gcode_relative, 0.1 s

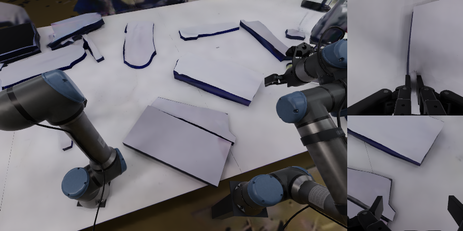R 378 -437 414, 47 2 -88, 2 -100 -2, 88. L 465 584 39, 0 0 -100, -67 75 0, 9. Camera -164 -29 985, 55 3 -84, 4 -100 -1

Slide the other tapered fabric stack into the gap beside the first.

T2 G91 G1 X1.6 Y-5.5 Z-0.2 A0.0 B0.0 C-4.0 S0.0
